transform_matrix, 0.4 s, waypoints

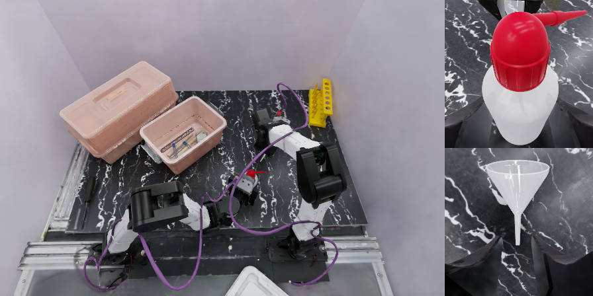R 378 -236 50, 42 -29 -86, -59 -80 -1, 34. L 232 -153 62, 84 -54 -7, -54 -84 0, 58. Camera -153 -28 897, 54 -3 -84, -2 -100 2
right matrix: 0.688 -0.595 0.415 0.378 -0.517 -0.804 -0.294 -0.236 0.509 -0.012 -0.861 0.050; gripper: 0.034
left matrix: 0.064 -0.545 0.836 0.232 -0.037 -0.838 -0.544 -0.153 0.997 0.004 -0.074 0.062; gripper: 0.058

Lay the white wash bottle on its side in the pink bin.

right matrix: 0.679 -0.609 0.410 0.377 -0.515 -0.793 -0.325 -0.237 0.523 0.009 -0.852 0.047
left matrix: 0.088 -0.551 0.830 0.236 -0.028 -0.834 -0.551 -0.139 0.996 0.025 -0.089 0.127; gripper: 0.050
